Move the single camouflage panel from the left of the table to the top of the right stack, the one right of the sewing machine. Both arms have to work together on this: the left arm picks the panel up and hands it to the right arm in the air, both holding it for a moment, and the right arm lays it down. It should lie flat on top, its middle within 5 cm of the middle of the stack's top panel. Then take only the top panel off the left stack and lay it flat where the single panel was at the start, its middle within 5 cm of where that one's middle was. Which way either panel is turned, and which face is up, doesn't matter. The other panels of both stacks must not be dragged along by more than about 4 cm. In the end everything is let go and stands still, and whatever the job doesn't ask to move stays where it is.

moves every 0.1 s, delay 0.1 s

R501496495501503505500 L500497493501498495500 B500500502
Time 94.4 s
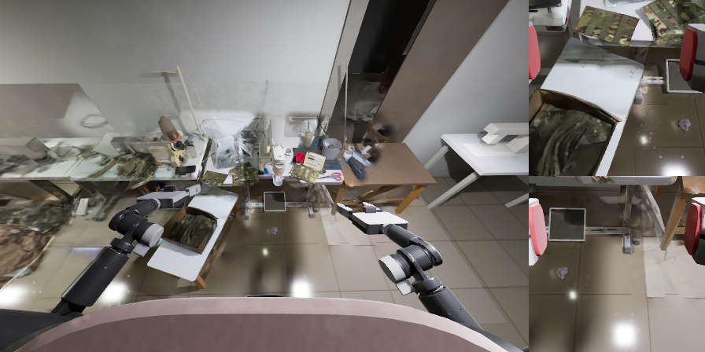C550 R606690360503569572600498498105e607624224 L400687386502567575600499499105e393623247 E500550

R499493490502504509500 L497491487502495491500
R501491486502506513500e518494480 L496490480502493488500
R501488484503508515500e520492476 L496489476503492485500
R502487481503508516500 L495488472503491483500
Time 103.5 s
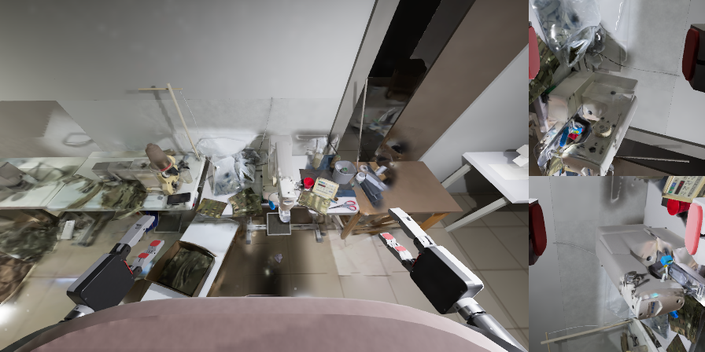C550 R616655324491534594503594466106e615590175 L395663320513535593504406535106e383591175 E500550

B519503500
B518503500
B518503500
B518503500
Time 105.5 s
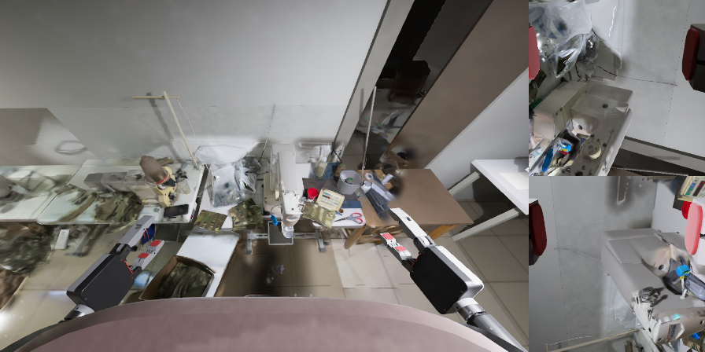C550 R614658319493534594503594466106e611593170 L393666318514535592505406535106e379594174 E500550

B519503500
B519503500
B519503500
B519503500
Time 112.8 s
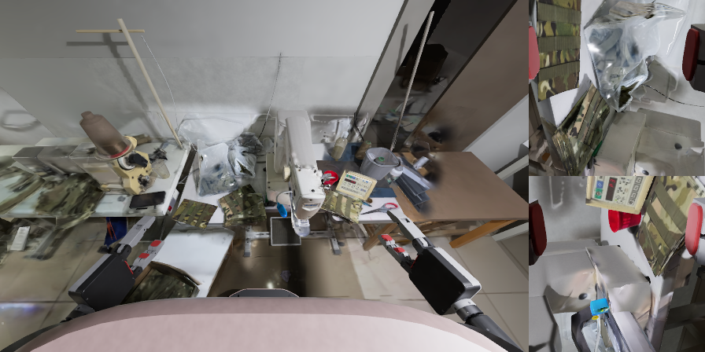C550 R617657324492535593503594465106e615591176 L396665322514535593505406535106e384592178 E500550

R500518499e500519499 L500518500e500519499
R500518500e500518500 L500518500e500518500
R500517500e501519499 L500517500e499519499
R500517500e501520499 L500518500e499520499
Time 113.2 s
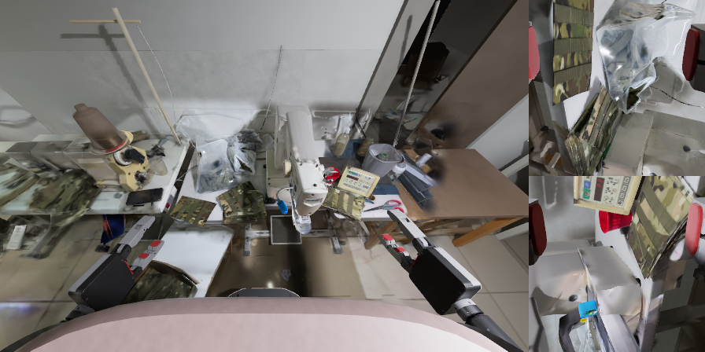C550 R616659324491534593504594466106e615593176 L395666320513535593504406535106e385593176 E500550

R500518500e501519500 L500518500e500519500
R500518500e501519499 L501516500e499519498
R500513500e501515499 L500512500e499515498
R500507500e501507499 L500506500e500508499
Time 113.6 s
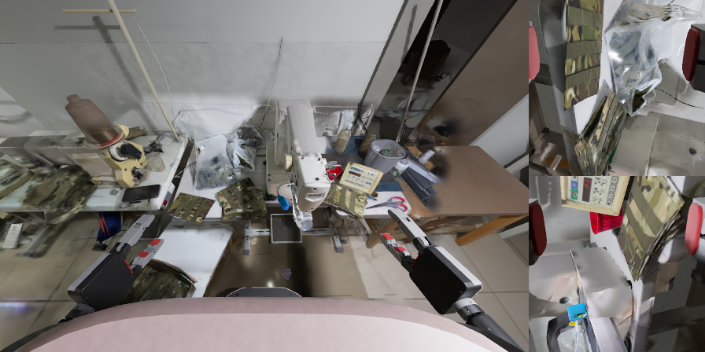C550 R616658321492534594503594466106e614592173 L395664319513535593504406534106e384593174 E500550

R500502500e500504499 L500503500e500504500
R500502500e500504499 L500503500e499504499
R500503500e501505499 L500503500e499505499
R500503500e501505499 L500503500e499505499
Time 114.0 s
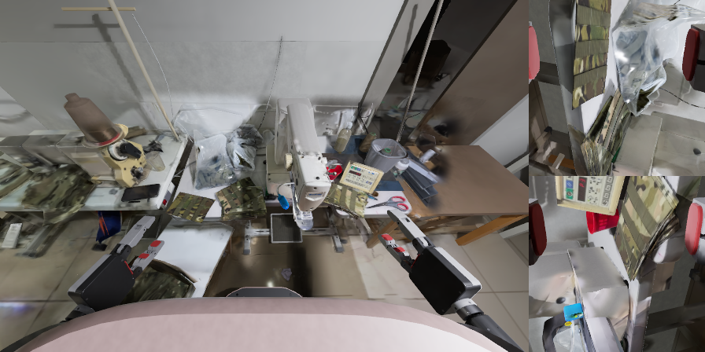C550 R616658321491535593503594466106e614592173 L395665318513535593504406535106e384593174 E500550

R500503500e501506498 L500503500e499506498
R500503500e501506498 L500503500e499506498
R500504500e501505499 L500503500e500505499
R500503500e500503500 L500502500e500503500
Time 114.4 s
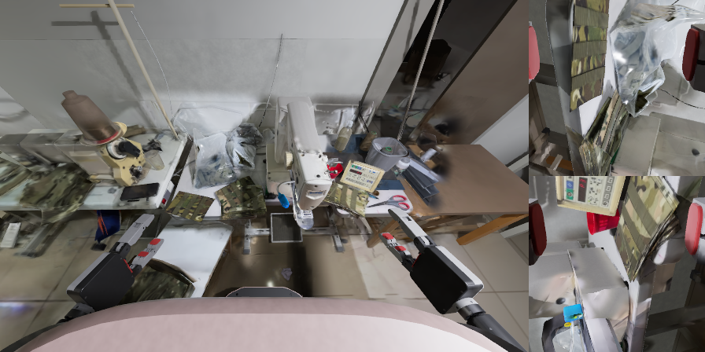C551 R614658323491534594504594466106e612593174 L393665320513534593504406534106e382595175 E500550

R500503500e500503500 L500503500e500503500
R500502500e501503499 L500503500e500504500
R500502500e501504499 L500503500e500504499
R500503500e501505499 L500503500e499505499
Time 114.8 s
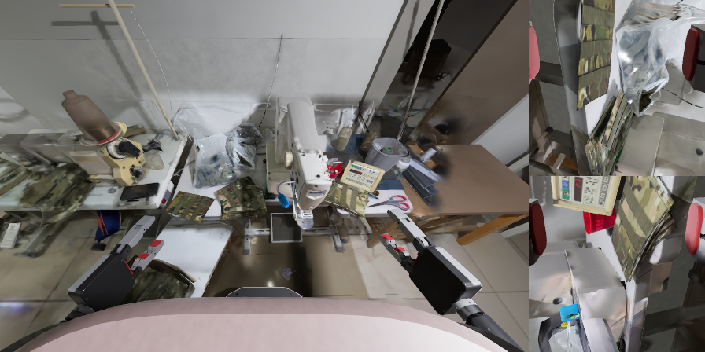C551 R614660323491535593503594466106e612594175 L393667319513535593504406535106e382595175 E500550

R500503500e501505499 L500503500e499505498
Re501505498 Le499504498
Re501504498 Le499504498
Re501504498 Le499504498
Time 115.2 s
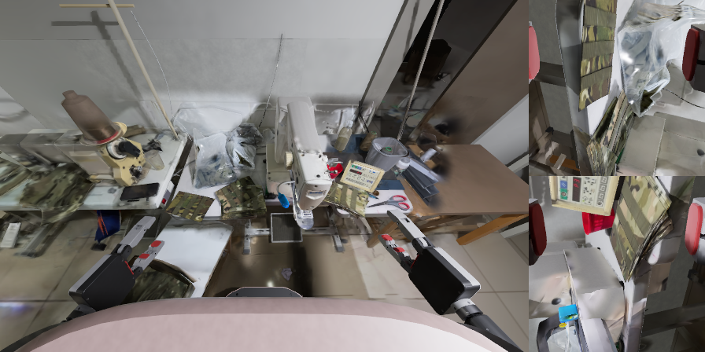C551 R614660323491535593504594466106e612594175 L393668319513535593504406535106e382595175 E500550

Re501504498 Le499504498
Re501504498 Le499504498
hold
hold
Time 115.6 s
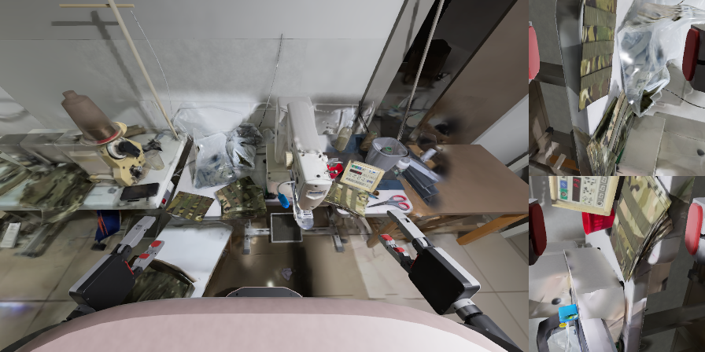C551 R614660323491535593503594466106e612594175 L393668319513535593504406535106e382595175 E500550

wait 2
L504513506501502500493
L508527511503504500493
L513539517504506500493
L516546521504507500488
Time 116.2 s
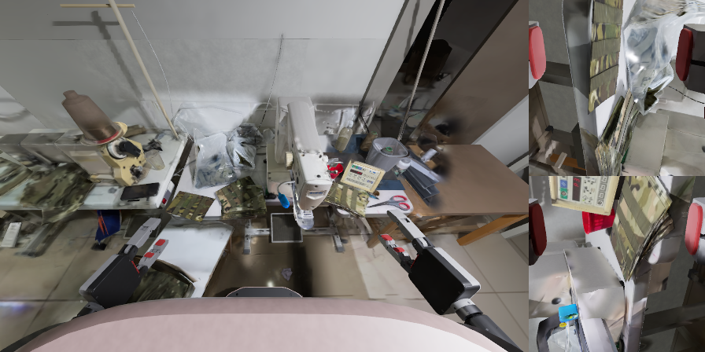C551 R614660323491535593503594466106e612594175 L394673322515533593505406533101e377599180 E500550

L516541525504507500491
L516535527503506500500
L514521531502504500508
L512511534
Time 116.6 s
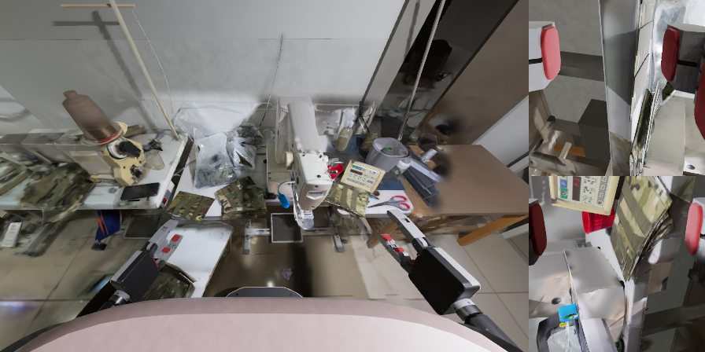C551 R614660323491535593503594466106e612594175 L401691331524528593507404527080e369613201 E500550

L510504535501500499506
L510502534
L508500529
L507500524
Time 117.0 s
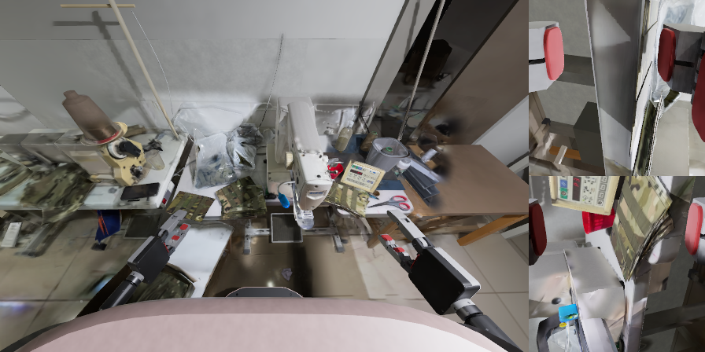C551 R614660323491535593503594466106e612594175 L405694347525527593507404526078e372619213 E500550

L503500513
L501499504
hold
hold
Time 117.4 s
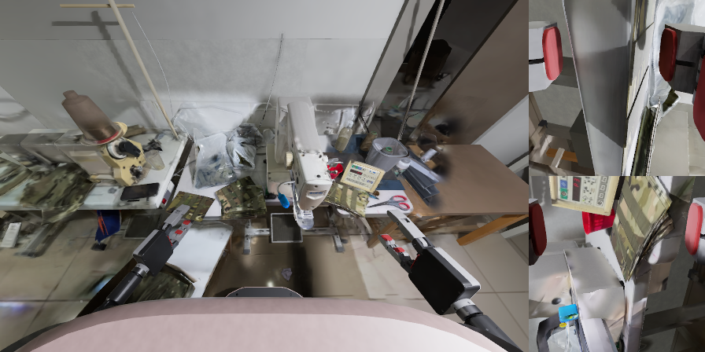C551 R614660323491535593503594466106e612594175 L407694352525527593507404526077e373621217 E500550

hold
hold
L500502500500500501505
L500503500
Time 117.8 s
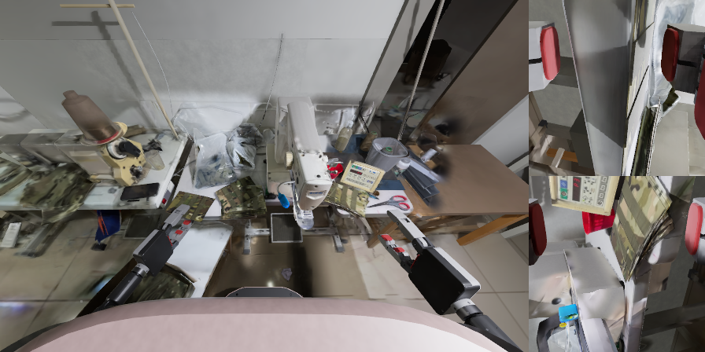C551 R614660323491535593503594466106e612594175 L407694352525527593507404526080e373621217 E500550

L500503500
L500503500
L500502500
hold
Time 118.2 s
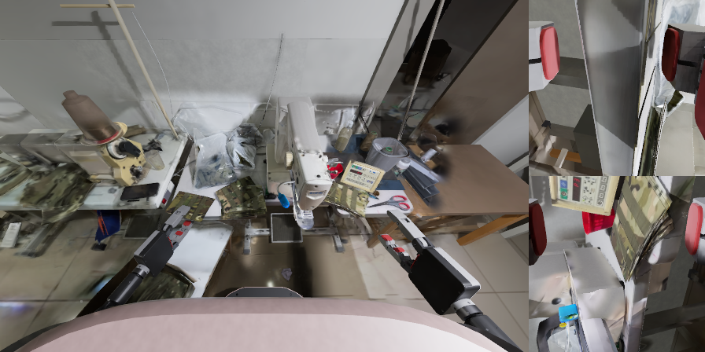C551 R614660323491535593503594466106e612594175 L407696351525527593508404526079e374621217 E500550

L500502500
L500503501500500499505
L500503500
L500502500
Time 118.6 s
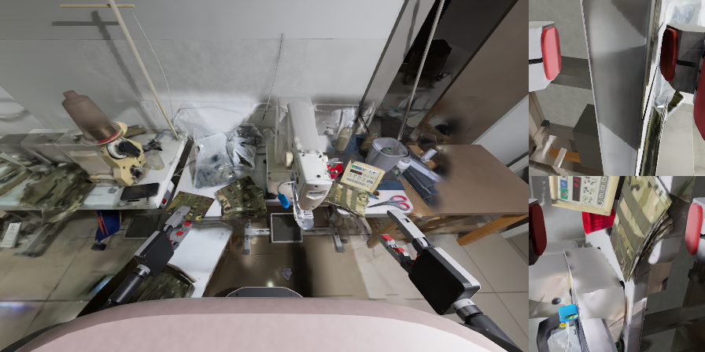C551 R614660323491535593503594466106e612594175 L407697351525527593507404526077e374621218 E500550

L500503500
L500502500
L500502500
L500503500
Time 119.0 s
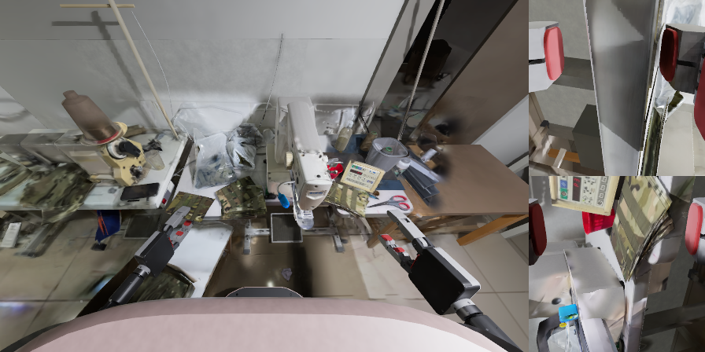C551 R614660323491535593503594466106e612594175 L407697351525527593507404526076e374621219 E500550

L501503500
L501503500
L500503500
L500502500500500500505
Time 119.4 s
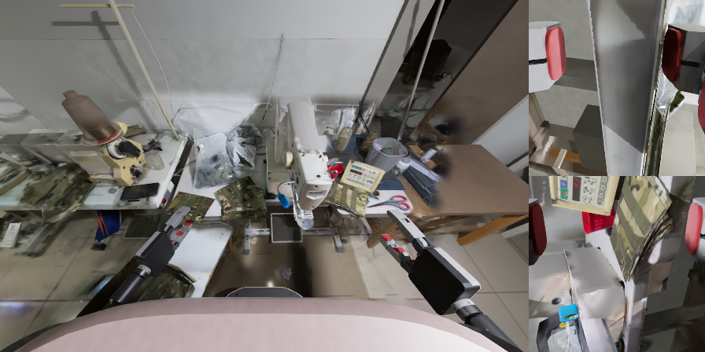C551 R614660323491535593503594466106e612594175 L407698351525526593507404525075e374622220 E500550

L500503500
L500503500
L500500500500500500505
L500500500
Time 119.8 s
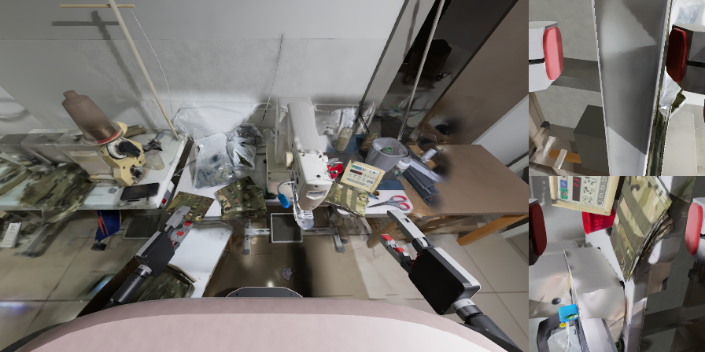C551 R614660323491535593503594466106e612594175 L407698352525526593507404525078e374622221 E500550

hold
hold
L500502500500500500505
L500503500
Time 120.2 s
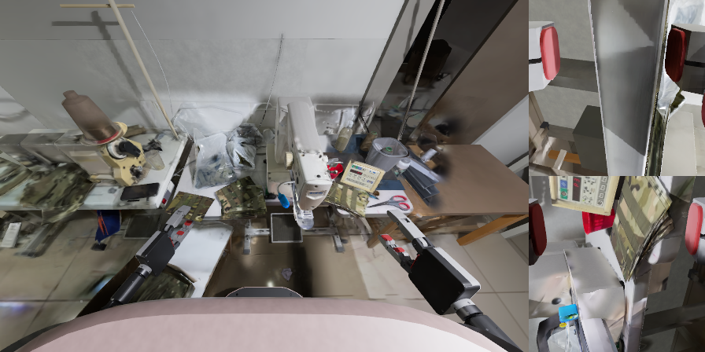C551 R614660323491535593503594466106e612594175 L407698352525526593508403525081e374622221 E500550

L499502494
L497502488
L496502486
L496501485
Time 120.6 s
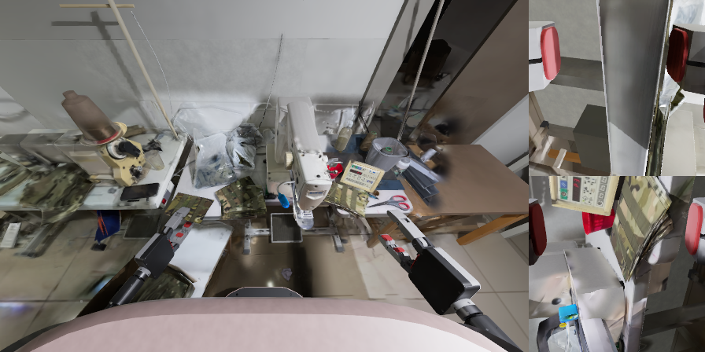C551 R614660323491535593503594466106e612594175 L406698349525526593507403525080e374622220 E500550

L496502485
L496502487499500500506
L498495491501500499493
L499490495504500499489
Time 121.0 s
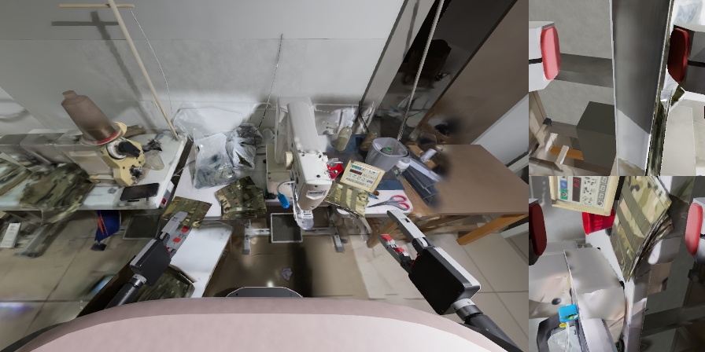C551 R614660323491535593503594466106e612594175 L405698344525525593507403524074e373621217 E500550

L499487496505500499488
L500482497506500498488
L500484497505500498488
L500488497504500499486
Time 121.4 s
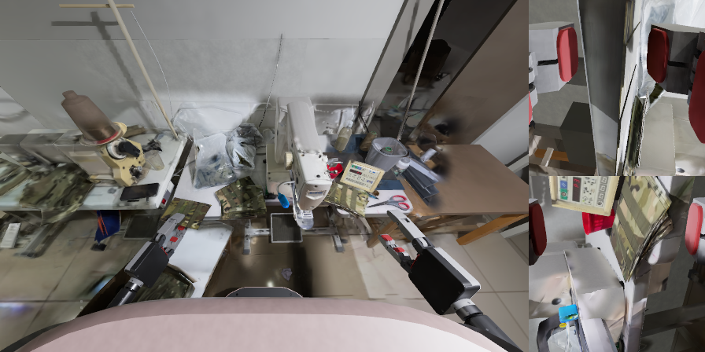C551 R614660323491535593503594466106e612594175 L404692343525519595505402518055e372620216 E500550

L499493499503500499484
L500499499501500500488
hold
L500501500500500500492
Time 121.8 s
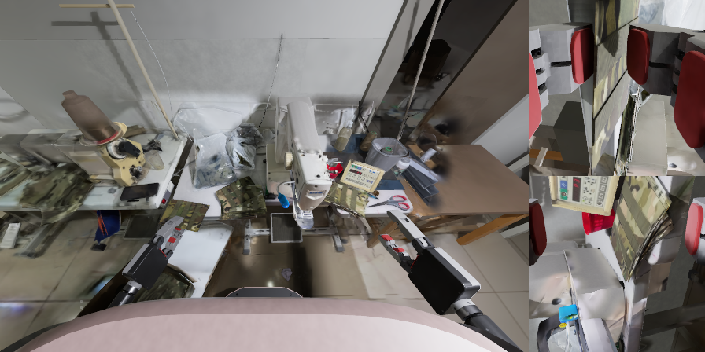C551 R614660323491535593503594466106e612594175 L404690341526515595504401515027e372620216 E500550

L500501500500500500489
hold
hold
hold
